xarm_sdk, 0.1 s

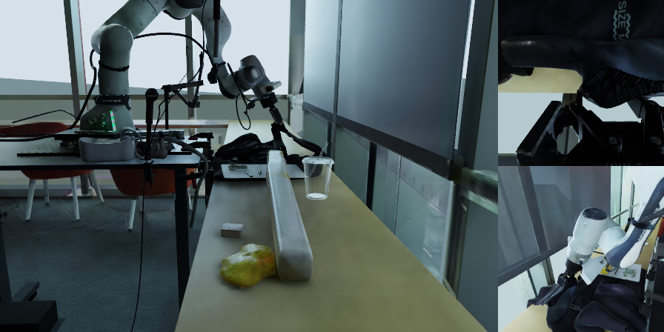R 661 255 138, 46 0 -89, -3 100 -2, 66. Camera 512 -1566 365, 0 98 -22, 100 0 0
arm.set_servo_cartesian([660.8, 254.7, 137.5, -178.8, 27.5, -177.8])
arm.set_gripper_position(626)

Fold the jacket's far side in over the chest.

arm.set_servo_cartesian([614.7, 249.9, 121.2, -180.2, 19.5, -179.4])
arm.set_gripper_position(270)
